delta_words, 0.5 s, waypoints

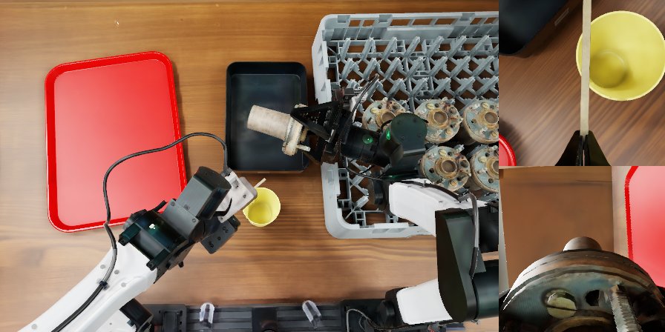R 84 698 295, -95 1 30, 1 100 -3, 93. L -45 788 154, 34 88 32, 66 2 -75, 4. Camera 909, 0 95 30, 100 0 0

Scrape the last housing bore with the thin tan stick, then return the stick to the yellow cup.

R right 0 close 41 L left 43 up 40 away 58 tipaway 6 cw 19 tipleft 2 close 4
